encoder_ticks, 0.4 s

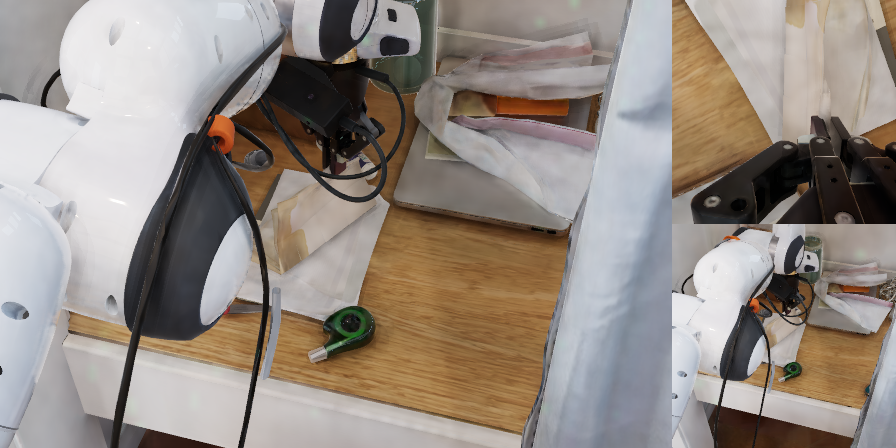R joints 9 62 8 -53 -7 116 25, 768 176 95, 0 1 -100, 16 99 1, 8. Camera 52 -303 860, 59 39 -71, 55 -84 -1
2145,2756,2134,1442,1969,3366,2332,8

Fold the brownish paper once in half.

2190,2943,2130,1728,1963,3268,2348,0
